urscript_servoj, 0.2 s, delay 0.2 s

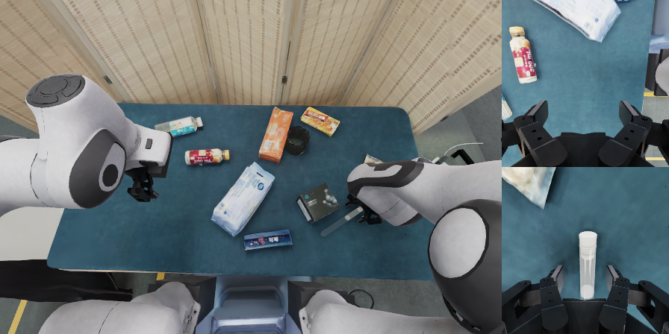R joints -15 10 -6 -155 19 153 -28, 329 -367 21, -12 18 -97, -83 -56 0, 50. L joints 0 -41 0 -153 -1 112 45, 328 244 310, 0 -1 -100, -100 0 0, 85. Camera 135 -14 865, 39 3 -92, 5 -100 -2
servoj([-0.2640, 0.1741, -0.0973, -2.7096, 0.3314, 2.6763, -0.4852]) # right
rq_move(104) # right
servoj([-0.0062, -0.7172, -0.0041, -2.6751, -0.0148, 1.9555, 0.7842]) # left
rq_move(0) # left

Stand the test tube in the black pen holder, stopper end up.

servoj([-0.2699, 0.0363, -0.1304, -2.7046, 0.2250, 2.5393, -0.4118]) # right
rq_move(105) # right
